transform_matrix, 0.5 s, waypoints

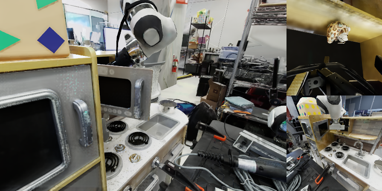R 741 89 332, 69 46 -57, -55 84 1, 79. Camera 231 401 473, 60 -71 -36, -75 -66 4
matrix: -0.479 -0.548 0.686 0.741 -0.304 0.837 0.456 0.089 -0.824 0.010 -0.567 0.332; gripper: 0.079

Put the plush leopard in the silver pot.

matrix: -0.522 -0.506 0.687 0.749 -0.304 0.863 0.405 0.073 -0.797 0.003 -0.604 0.298; gripper: 0.078
